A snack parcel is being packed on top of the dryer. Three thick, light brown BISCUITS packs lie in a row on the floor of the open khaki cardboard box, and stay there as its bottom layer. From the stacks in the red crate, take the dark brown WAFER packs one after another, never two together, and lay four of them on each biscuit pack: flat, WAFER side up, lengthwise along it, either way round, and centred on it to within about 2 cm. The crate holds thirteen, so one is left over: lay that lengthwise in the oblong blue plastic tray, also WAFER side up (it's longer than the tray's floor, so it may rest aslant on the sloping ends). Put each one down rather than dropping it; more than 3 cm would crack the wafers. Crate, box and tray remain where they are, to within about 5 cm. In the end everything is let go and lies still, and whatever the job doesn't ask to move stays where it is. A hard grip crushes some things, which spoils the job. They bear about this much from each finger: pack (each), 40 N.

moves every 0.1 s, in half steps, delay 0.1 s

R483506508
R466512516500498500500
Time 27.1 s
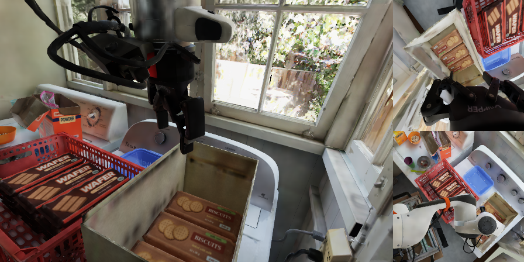C522 R494540335509598519443490582088e386445269

R441522525496492501500
R423528533494486501500
R419526532494484501500
R416526530492480501500
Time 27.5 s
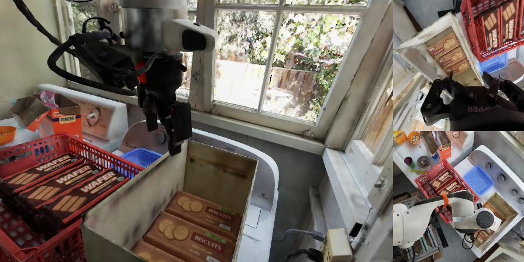C522 R487544339506598517439490578088e385445269

R416528528490478501500
R414530526488474501500
R412534526486472500500
R411536523486470500500
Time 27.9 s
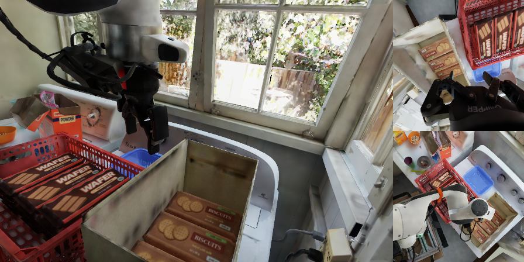C522 R476549345503599513430492571088e383445269

R413536522486470500500
R415540520486470500500
R419544518486470500500
R423546519486470498500
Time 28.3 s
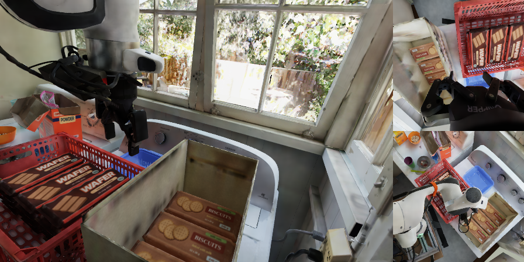C522 R463555351500600507421496561088e383445269

R429554520488474499500
R435562522492480497500
R441568523494484497500
R449578520496492498500
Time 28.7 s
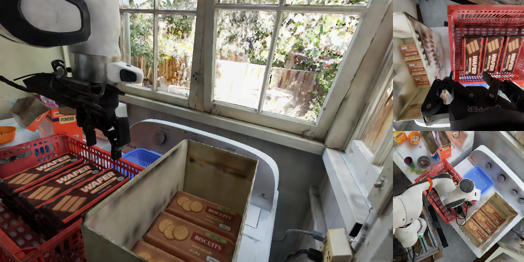C522 R451563354499600501414498551088e384444271

R455580519
R464578518
R474560513
R483552510
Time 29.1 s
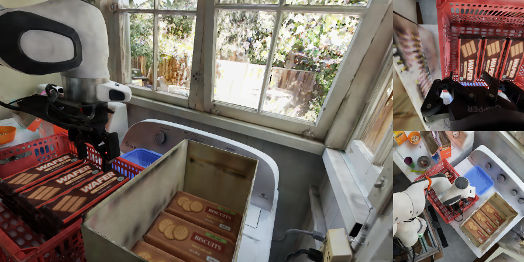C522 R444574357499600499412499548088e386444276

R489544509
R493540507
R493536505
R493532505
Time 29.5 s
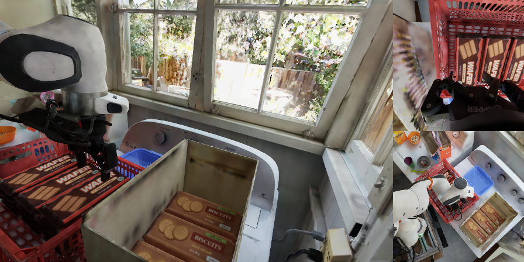C522 R443581358499600499412500547088e390444281

R493526505
R495522505
R496520503
R496520503
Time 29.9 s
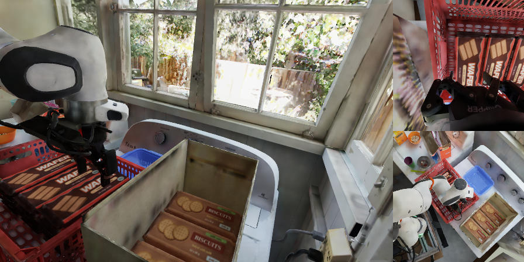C522 R443585358499600499412500548088e392444284

R496518503
R496512503
R496508503
R496504503
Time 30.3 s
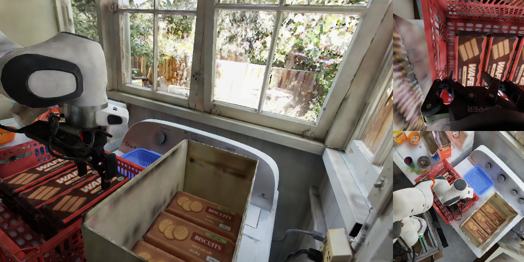C522 R442587358499600499412500548088e393445285

R496500503
R496500503
R496500503
hold
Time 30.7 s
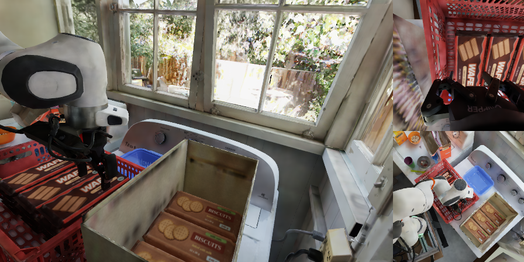C522 R442588358499600499412500548088e393445286

hold
hold
hold
hold
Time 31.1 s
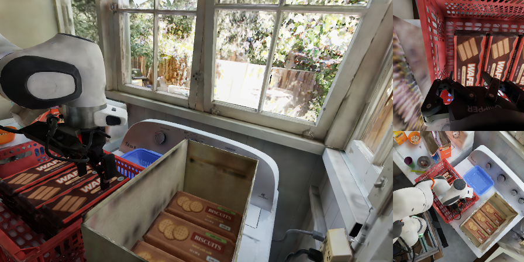C522 R442588359500600500413500549088e393445286

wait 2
R500508502
R500520504
R500524504
R498528502
R500530502
R500528502
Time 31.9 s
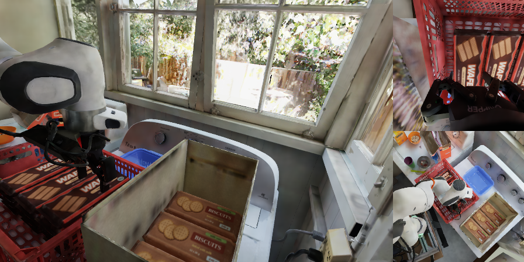C522 R442590359500600500413500549088e394445288

R502526502
R502524502
R502520502
R500516502
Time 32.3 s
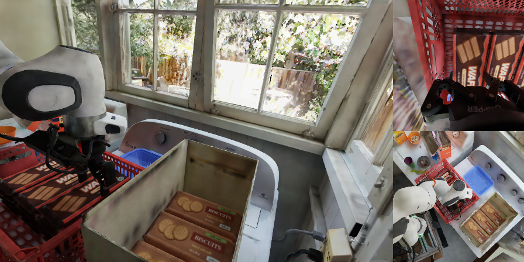C522 R441593359500600500413500549088e396445290

R500512502
R502508502
R502508502
R502508500
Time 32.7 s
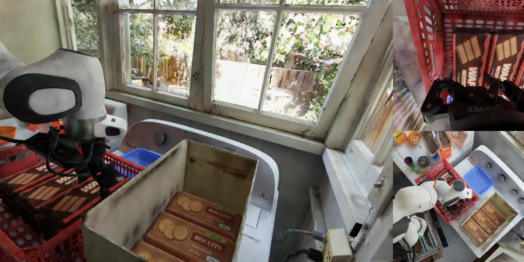C522 R441595359500600500413500549088e397446291

R502508500
R502508500
R502504500500498500460
R502502500500498500460
R502484500500498500460
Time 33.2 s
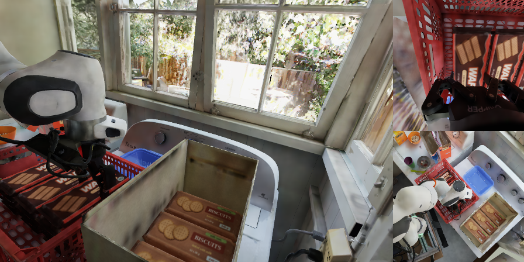C522 R441595359500600500413500549080e397446292

R502464500498498500460
R504424500498502500460
R504386500498504500460
R512356499500520500490
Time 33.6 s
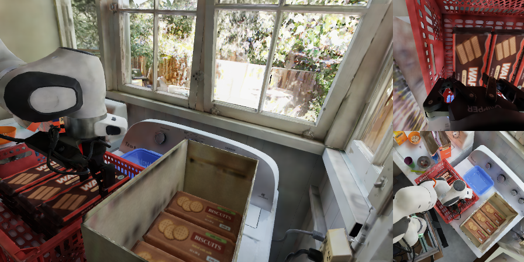C522 R442592359499600500413500549075e395445289

R517342496500534498490
R525348491500546498490
R534358488500552500490
R550376486500554500490
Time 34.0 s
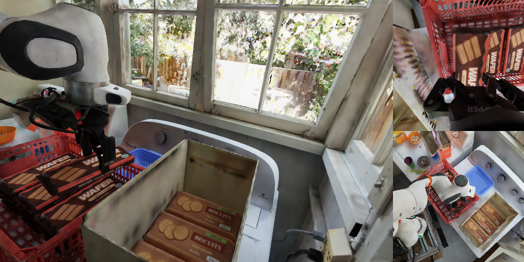C522 R445573360500600500422500562075e387444278

R560388487500554502490
R576404489500556502490
R586414492498556504490
R592430493498554504490
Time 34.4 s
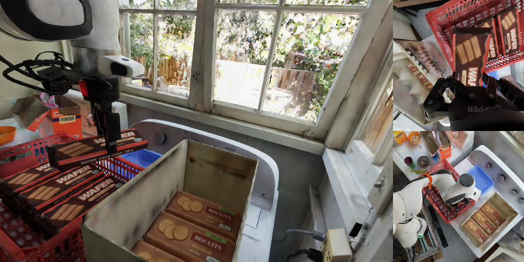C522 R454558359502600501442500581075e383444273

R595444494497552506490
R579464496497540506490
R581476496497538506490
R585482498497540506490
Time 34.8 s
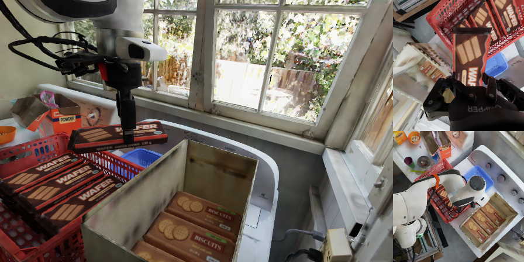C522 R466550358502600502464499593075e385444276

R575486499495534505490
R583488496495538505490
R589490497495540505490
R579490496496534503490
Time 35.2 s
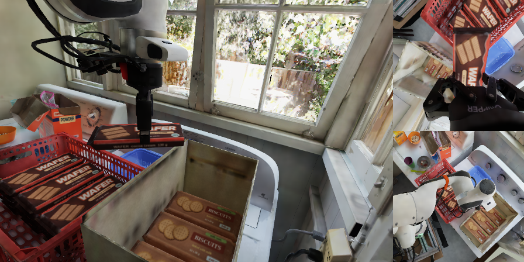C522 R477549358502600502482499598075e391444281

R585492494496536503490
R592494493496540503490
R579492494496534503490
R588494493495536505490
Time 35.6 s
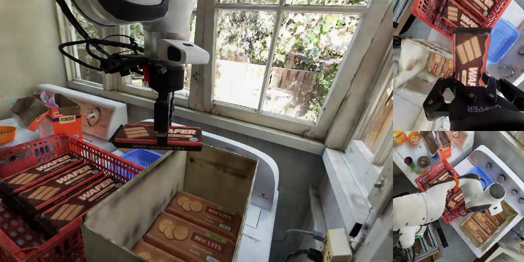C522 R488549357502600502501498600075e398445286

R592496491495540505490
R581496494495536505490
R585500494498536504490
R585502494498536504490
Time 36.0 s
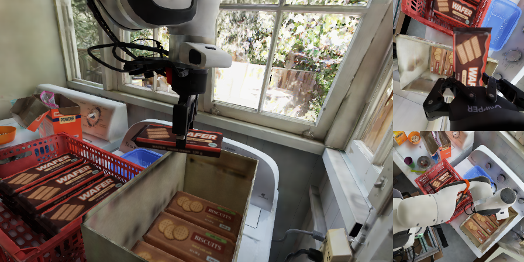C522 R500550356502600501519499598075e405447290

R581502496497534506490
R575504495497526506490
R563506498497518506490
R550506500499514506490
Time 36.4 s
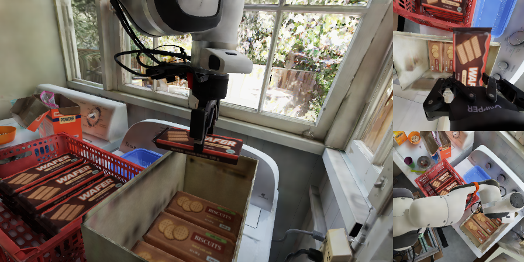C522 R511551356502600500534499594075e412450294

R540506501499510506490
R532502500499508506490
R520498500499506506490
R512500499501504506490
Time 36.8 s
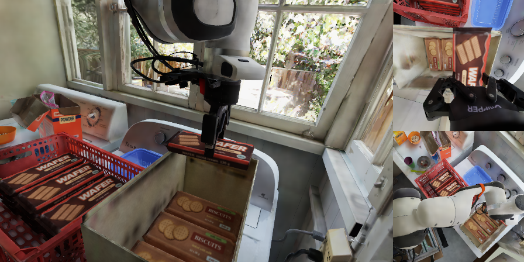C522 R517553356503600500538499592075e416452297

R506504499501502506490
R504508499501502506490
R506510499501502506490
R506508499
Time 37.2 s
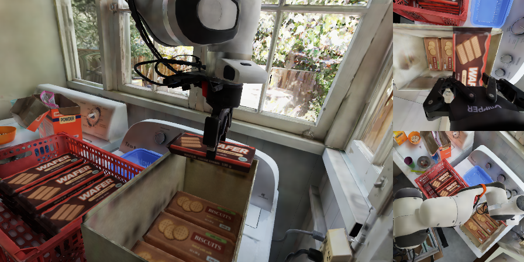C522 R518555356502600499539500592075e418453298

R508504501
R508498501
R508494501
R508494501
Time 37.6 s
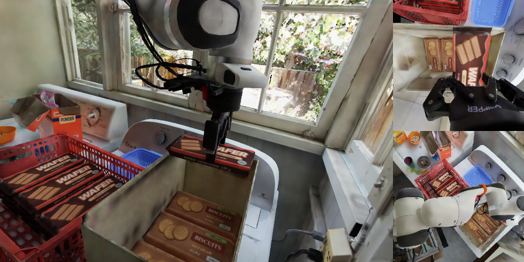C522 R518557355501600499539501592075e419453298

R506494501
R504494500
hold
hold
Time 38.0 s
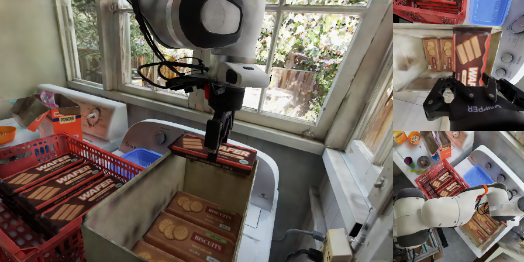C522 R519556356501600500540500591075e419453298

hold
hold
hold
hold
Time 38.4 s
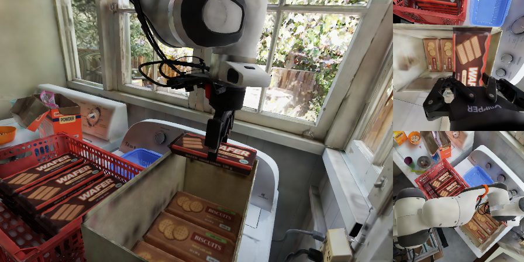C522 R519556356500600500540500592075e419454298

hold
hold
R500516500
R500532502
R501560504
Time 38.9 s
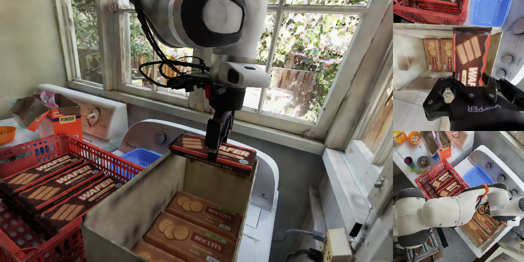C522 R519556356499600500539500592075e420454299

R505584507
R507584507
R505592505
R503594504
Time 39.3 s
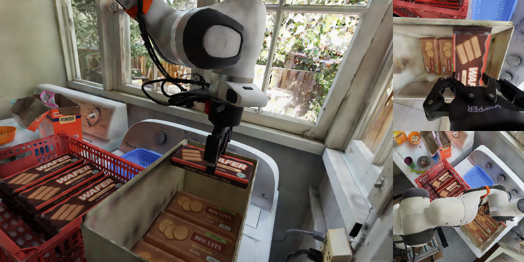C522 R519566356498600499540502592075e423456301

R501594504
R501598506
R501600508
R501598510
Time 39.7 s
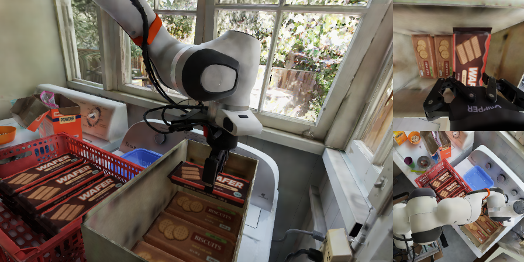C522 R520580356498600499540502592075e428460305

R498598514
R498598518
R494584515
R492568513
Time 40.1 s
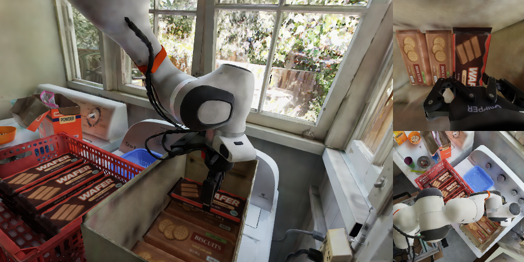C522 R520595357498600499540502592075e433466308

R491546511
R491528509
R493512509
R491512507
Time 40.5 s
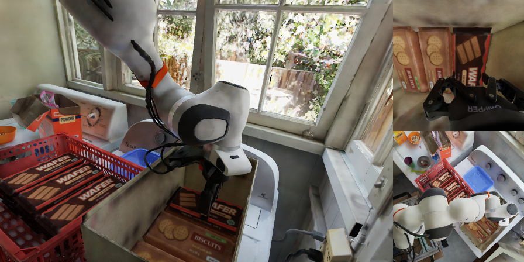C522 R520602357498600499540502592075e436469310

R491512507
R491514507
R491514507
R491514507
R491514507502500496514
R491512507502500496513
R490490503500500496513
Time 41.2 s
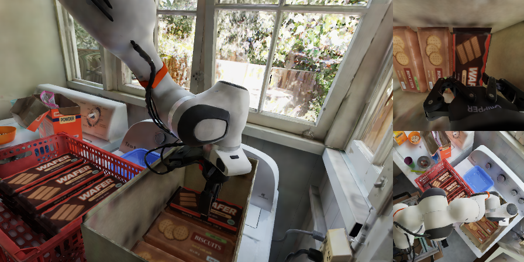C522 R520602357498600499540501592078e436469311

R488466501500500498507
R487416492
R484372482
R468338480
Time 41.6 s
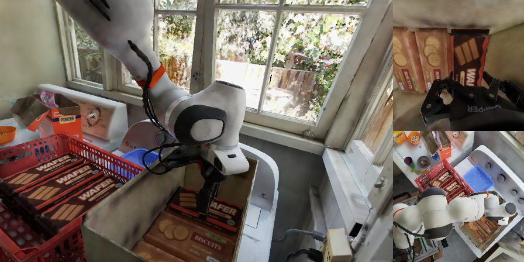C522 R520600359500600501539499592088e434467310

R466366478
R456362481
R437368484494492501500
R423362489494486501500
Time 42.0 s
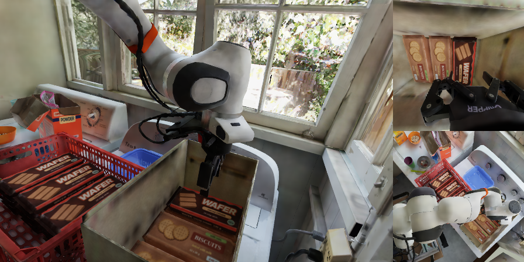C522 R518581359500600503539498592088e426459304

R400362494494472501500
R384366496494460499500
R382390494494456499500
R384412492494458499500
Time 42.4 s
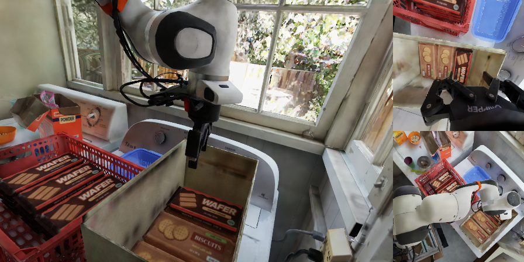C522 R506563363499600503526498597088e415452299

R393432489494462499500
R422452482492474499500
R424460483492474497500
R419464484492472497500
